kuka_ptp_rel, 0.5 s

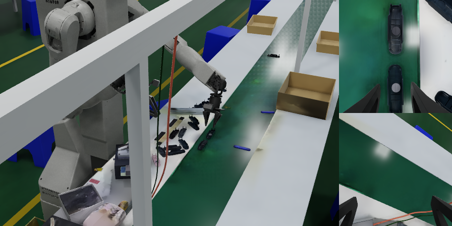R joints 14 8 -8 140 69 -46 67, 453 -244 318, 79 1 -61, 32 -86 40, 89. L joints 28 43 -49 -87 -6 22 64, 542 162 67, 0 -46 -89, -100 -1 0, 37. Camera 1150 -1560 1169, -38 78 -49, 90 44 0

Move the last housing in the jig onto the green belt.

R: GRIP(89.3)
L: PTP_REL {A1 0.40, A2 0.00, A3 -0.06, A4 -0.19, A5 -0.12, A6 0.00, A7 0.34}
L: GRIP(38.6)
